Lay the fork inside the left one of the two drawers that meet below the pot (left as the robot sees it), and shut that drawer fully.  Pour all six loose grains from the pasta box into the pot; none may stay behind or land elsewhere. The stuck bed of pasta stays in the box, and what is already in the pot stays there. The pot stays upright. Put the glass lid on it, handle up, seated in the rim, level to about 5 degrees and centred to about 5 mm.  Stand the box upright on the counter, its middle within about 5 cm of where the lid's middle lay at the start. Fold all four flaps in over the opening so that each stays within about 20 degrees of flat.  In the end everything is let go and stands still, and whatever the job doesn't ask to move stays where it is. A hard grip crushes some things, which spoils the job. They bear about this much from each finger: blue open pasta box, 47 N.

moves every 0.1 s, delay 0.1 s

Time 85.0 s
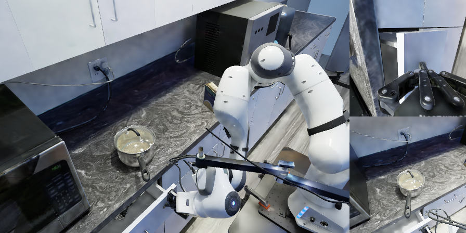C538 R487719388441566546551575458000e571588426

R453494550515505515500
R454493550515505515500
R455492549512505512500
R455490548509505509500
R457489547507505507500e495508499
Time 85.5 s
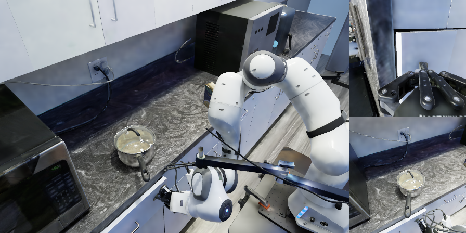C538 R476720397433553553541585467000e566592424

R459488546506505505500e496505499
R461487544505505504500
R463487542505504504500
R462487543505504504500
R460486546506504504500e496502497
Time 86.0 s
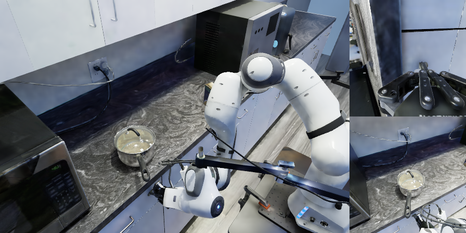C538 R472720401433552553540585466000e566593424

R500500500500500500500
R500500500
R502499500
R501498501
R504500500
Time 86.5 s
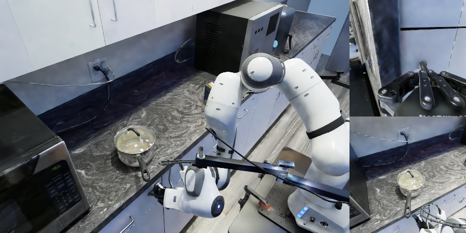C538 R471720400433553552540585466000e565593423

R504500499
R504500499
R514500498503504502500
R523500498507506504500
R539492482504506501540
R551486467499504496540
R553471463495503492540
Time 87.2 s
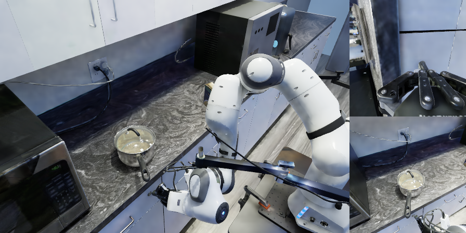C538 R478719396433550555538587467012e566590422

R550453468493503490540e533444490
R537458485496503492534e531451493
R527471498499501494524
R519487506501501496515
R515498506501501496505
